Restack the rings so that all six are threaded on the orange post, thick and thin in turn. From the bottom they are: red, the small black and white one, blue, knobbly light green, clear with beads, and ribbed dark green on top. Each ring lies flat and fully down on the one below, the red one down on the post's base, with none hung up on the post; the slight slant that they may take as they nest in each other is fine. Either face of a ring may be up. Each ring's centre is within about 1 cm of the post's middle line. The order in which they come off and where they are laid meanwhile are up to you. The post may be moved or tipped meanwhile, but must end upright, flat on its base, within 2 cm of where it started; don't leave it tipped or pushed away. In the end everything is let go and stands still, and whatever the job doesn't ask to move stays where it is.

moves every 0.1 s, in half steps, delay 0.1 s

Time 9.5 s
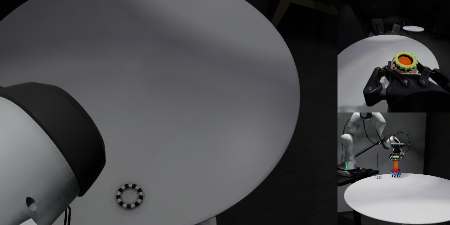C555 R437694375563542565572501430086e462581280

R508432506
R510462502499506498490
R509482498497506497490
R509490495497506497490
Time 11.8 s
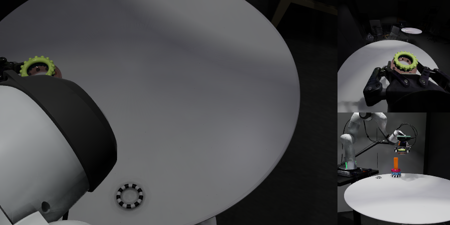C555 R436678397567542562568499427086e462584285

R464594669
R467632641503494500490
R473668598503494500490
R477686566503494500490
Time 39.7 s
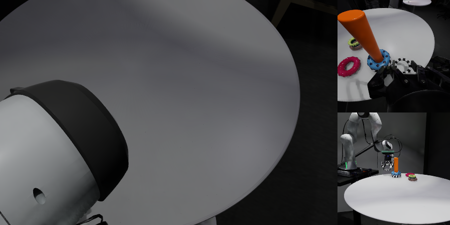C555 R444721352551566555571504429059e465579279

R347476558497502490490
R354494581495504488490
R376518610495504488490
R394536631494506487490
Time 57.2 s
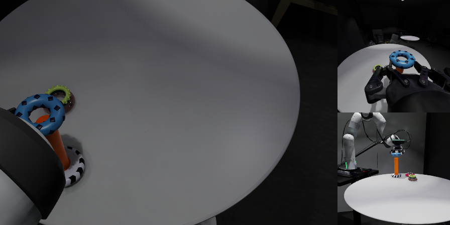C555 R430682369569528567570500428078e455581272

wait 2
R480498514
R459496529
R424496556
R395498578
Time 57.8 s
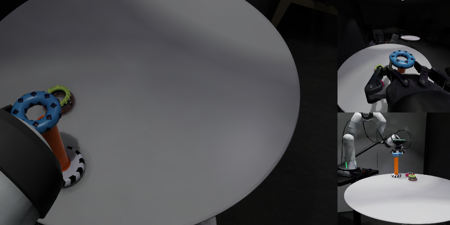C555 R427681371568528567570501429078e454583273

R380528588
R379558592
R401606575
R425642560499504496490
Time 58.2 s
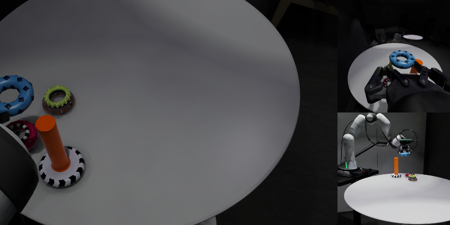C555 R411683382567529569571502430077e445593279

R448664544499504496490
R463672534
R472654529
R477634525
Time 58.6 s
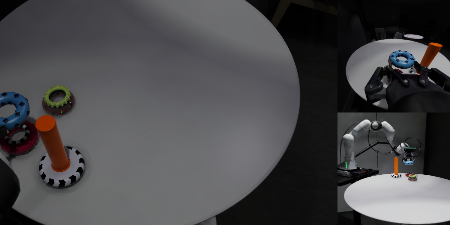C555 R404706387568528568571498430077e435613285

R481600521
R484574519
R488556513501504504490
R491546511501504504490
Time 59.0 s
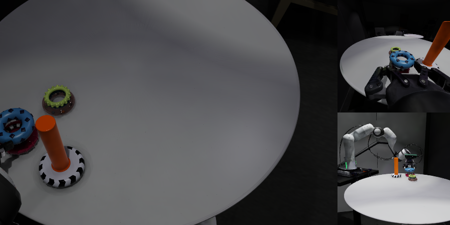C555 R402722389568527568571498430077e431627288

R496532508
R500520506
R501510504501502504514
R503504503500502503510
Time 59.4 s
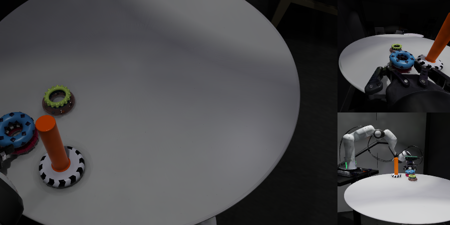C555 R401726390568527568571498429077e430632289

R503504503500502503510
R504504502500502503505
R504506502
R504506502
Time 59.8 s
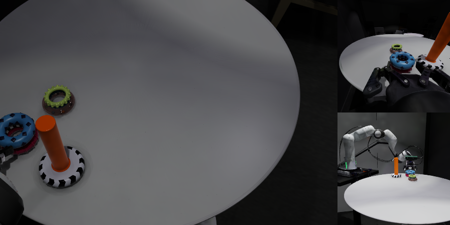C555 R401726390568528567570499429087e430632289

R504506502
R501504502
hold
hold
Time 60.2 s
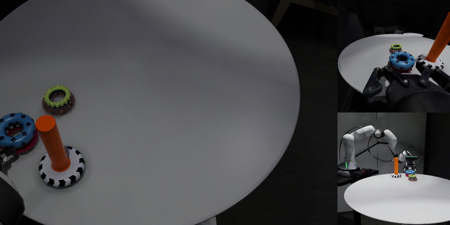C555 R401726390569528567570499428087e430632289

hold
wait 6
R496518495494500505500
R489534491491500511500
R487546488488500513500
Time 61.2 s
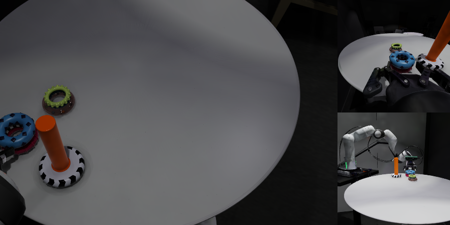C555 R401727390568530567570500428087e430632289

R486552486486500514500
R489538491491500511500
R495522494495500507500
R499510498
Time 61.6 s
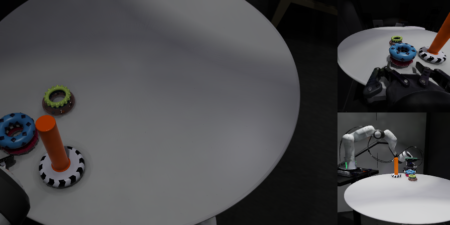C555 R399734388566538565570500428087e431633291

R499504498
hold
hold
hold
hold
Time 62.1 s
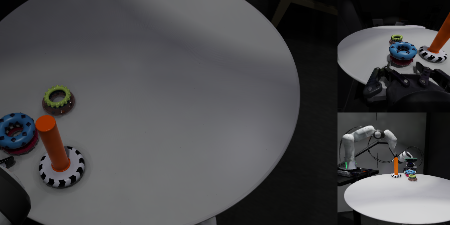C555 R399734388566539564570500428087e431633291

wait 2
R505502503500502500500
R509504508500506500500
R516504516500506500500
R519504523
R521502524
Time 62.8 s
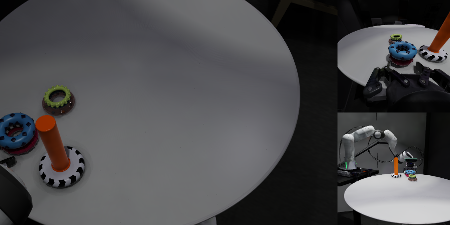C555 R400735388567540563568500427087e432634292

R519500523
R514500520
R511498517
R509498514
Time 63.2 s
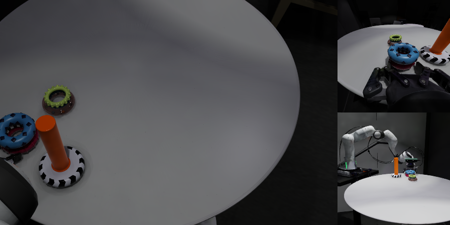C555 R403736391568540562567501426087e433634293

R509498514
R506498510
R505498509
R504498507
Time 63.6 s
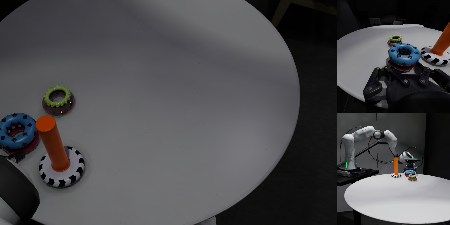C555 R404736392568540561567501426087e433634294

R502498506
R502498506
R501498504
hold
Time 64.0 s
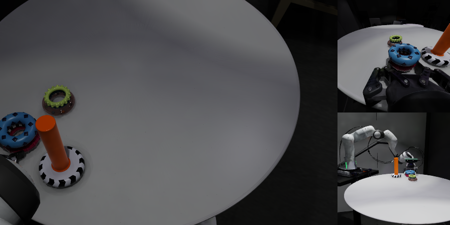C555 R404736393568540562567501426087e433634294

hold
hold
hold
hold
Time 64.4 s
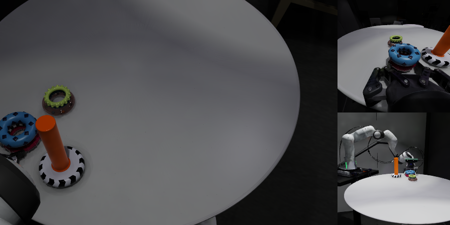C555 R404736393568540562567500426087e433634294

hold
hold
hold
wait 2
R500498500500500500460
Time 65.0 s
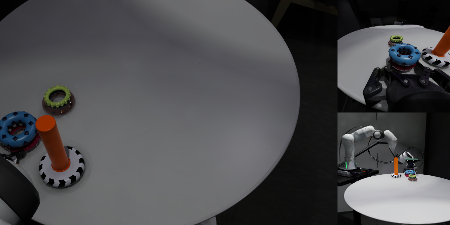C555 R404736393568539562568500427087e433634294

R500498500500500500460
R500498500500500500460
R500498500500500500460
R500498500500500500460
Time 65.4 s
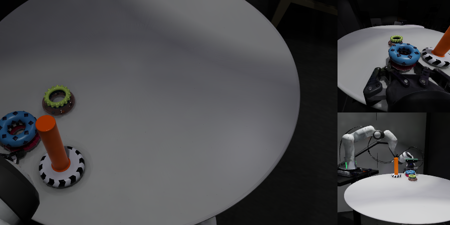C555 R404735393567539563568500427085e433634293

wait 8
R502494499
R502490499
R502484499
R502480499
R502470499
R502464496
R503446495
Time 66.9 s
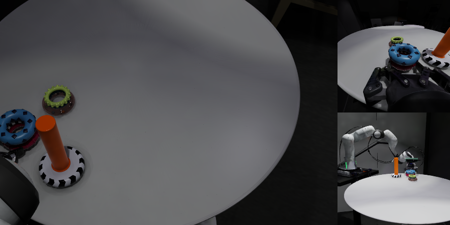C555 R404734394567539563568501427085e433633293

R505432493
R505396488
R506366482
R507340474497500497490
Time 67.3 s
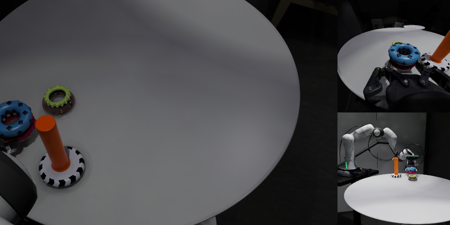C555 R402725395566540563569501427085e434627292

R507326465497500497490
R509326458
R511332451497500497490
R513362450
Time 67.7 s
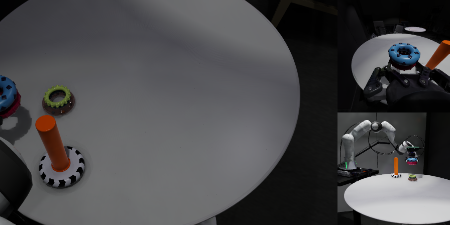C555 R400701394565539565570502429085e437612289

R514392452
R516438460495504497490
R517472467495504497490
R518494475495506497490
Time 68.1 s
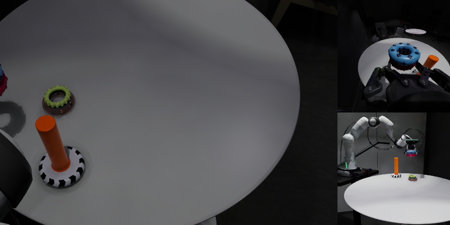C555 R399684391564539567572502430085e441601284

R516500479496506498490
R513500481496506498490
R511496483497506500490
R509494482497506500490
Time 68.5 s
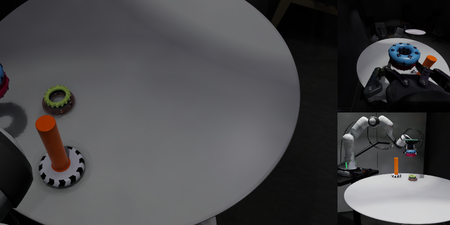C555 R401685390564538566572500430085e442600284

R505494488
R504496492
hold
hold
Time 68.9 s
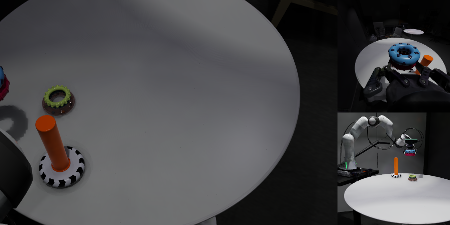C555 R401684388566539564570500429085e442599283

hold
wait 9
R516502491
R537502482
R573500462
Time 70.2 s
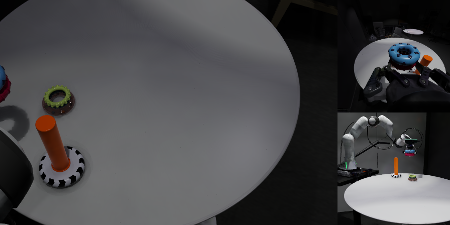C555 R402684387566539564570499428085e443598283

R601498446
R616494436
R620494435502494506490
R608492443505492506490
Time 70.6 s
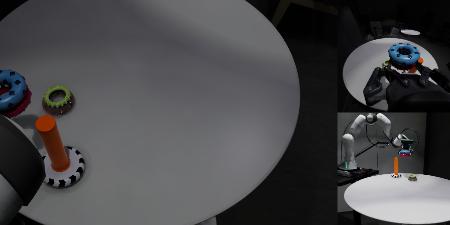C555 R415685381569538561568496426085e448591280

R597494450505492506490
R573498465505492506490
R553500476505492506490
R531504490505494506490
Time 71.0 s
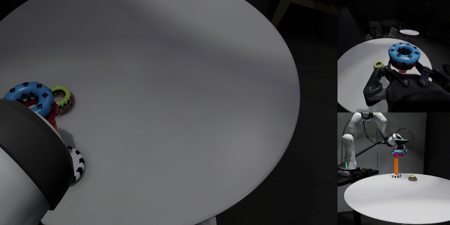C555 R429685373569539562568496427085e456582276

R516508500505494506490
R505512509505494506490
R499518514505494506490
R496522517505494506490
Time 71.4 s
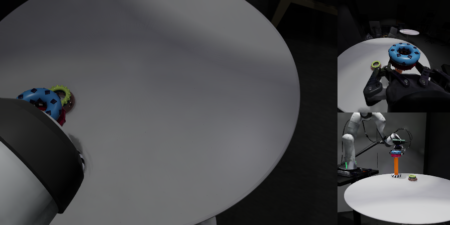C555 R432686370568539562568496427085e458580274

R496528519505496506490
R496534519507496505490
R494542521505496503490
R492548522505496503490
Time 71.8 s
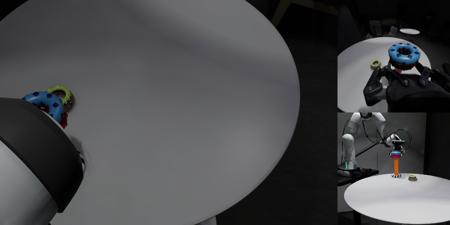C555 R433688370568540562569497427085e458580275

R491552523505496503490
R489558525505496503490
R489560527507496505490
R486566527507496505490
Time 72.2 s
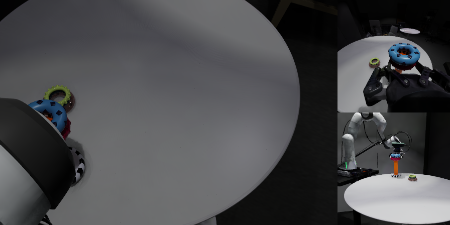C555 R433695369568540562569496428085e455583277

R485572529507496505490
R485582531505496503490
R483590533505498503490
R483600533505498503490
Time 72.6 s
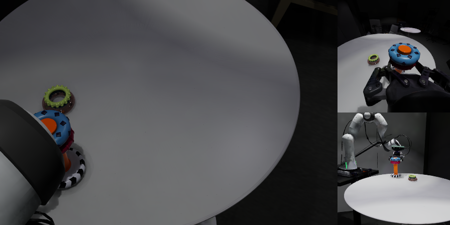C555 R433704369567540563569497428085e452587279

R485606531507498505490
R486604527507496505490
R487600522507496505490
R488586520505496503490
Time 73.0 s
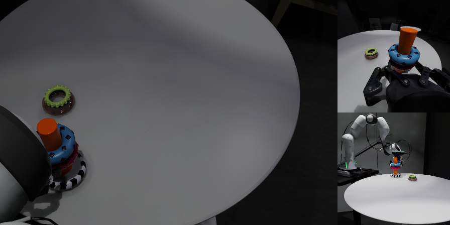C555 R433717369567540562569497428085e447594284

R489572517507498502490
R489552517508498504490
R487538516507496505490
R486526517507496505490
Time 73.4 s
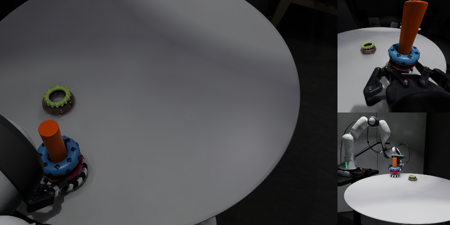C555 R434726368568540562568496427085e443600286

R484516519507496505490
R484512519507496505514
R484512519505496503500
R484512519505494503500
